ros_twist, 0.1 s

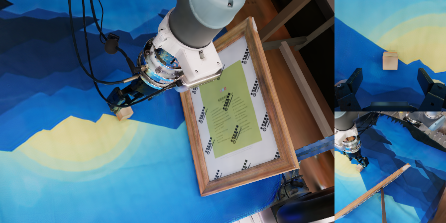R 567 -35 69, -1 0 -100, 12 -99 0, 83. Camera 797 -377 758, -23 51 -83, 39 83 40

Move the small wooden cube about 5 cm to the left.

twist: {linear: {x: 0.000, y: 0.000, z: 0.037}, angular: {x: 0.00, y: 0.00, z: 0.00}}
gripper: {position: 0.084}
